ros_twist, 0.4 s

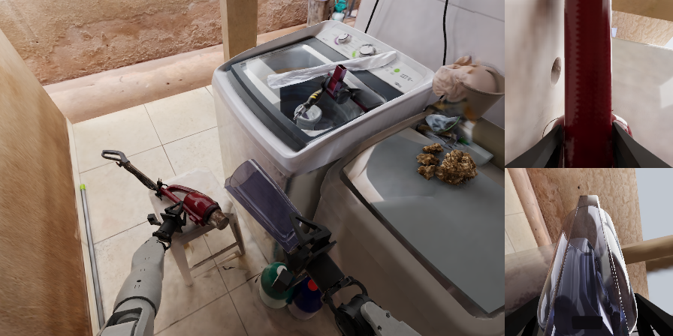R 404 79 18, 62 78 3, 16 -16 97, 74. L 549 523 -372, 99 4 -15, 15 16 98, 40. Base. Head 20 50. Camera 136 76 531, 60 21 -77, 33 -94 0

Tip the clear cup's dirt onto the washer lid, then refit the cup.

right_twist: {linear: {x: -0.031, y: 0.057, z: -0.267}, angular: {x: -0.26, y: -0.04, z: 0.30}}
right_gripper: {position: 0.033}
left_twist: {linear: {x: 0.000, y: 0.000, z: 0.000}, angular: {x: 0.00, y: 0.00, z: 0.00}}
left_gripper: {position: 0.000}
cmd_vel: {linear: {x: 0.000, y: 0.000}, angular: {z: 0.000}}
head: {pan: 0.00, tilt: 0.00}
